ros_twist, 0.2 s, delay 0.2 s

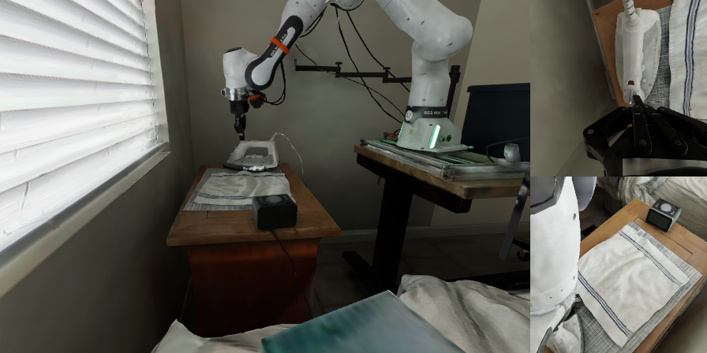R 603 -303 143, -9 -24 -97, 28 93 -25, 0. Camera 684 797 315, -16 -94 -30, -99 16 1

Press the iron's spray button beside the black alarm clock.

twist: {linear: {x: 0.000, y: 0.000, z: 0.000}, angular: {x: 0.00, y: 0.00, z: 0.00}}
gripper: {position: 0.000}
